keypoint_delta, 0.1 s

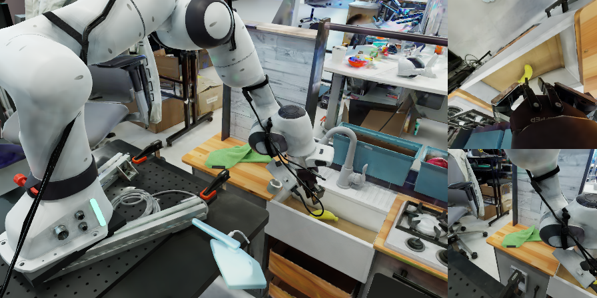R 284 724 856, 31 95 9, -37 3 93, 28. Camera 722, 0 53 85, 100 0 0

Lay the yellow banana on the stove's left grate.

R486503498505496494504502483
